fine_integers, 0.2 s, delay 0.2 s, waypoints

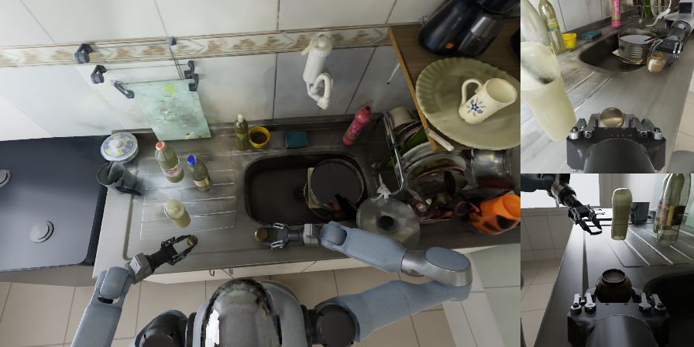R 307 -47 167, 15 90 -41, 99 -16 -1, 59. L 297 226 205, 50 -66 -55, -82 -56 -8, 43. Camera 70 -37 1266, 43 -2 -90, -7 -100 -1
30696,-4733,16677,-16544,-13986,-10687,5883,29692,22589,20514,21651,-12047,12157,4301

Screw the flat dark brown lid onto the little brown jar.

30767,-4811,16727,-16536,-14000,-10715,4135,30164,15761,22177,20204,-14636,11549,3032
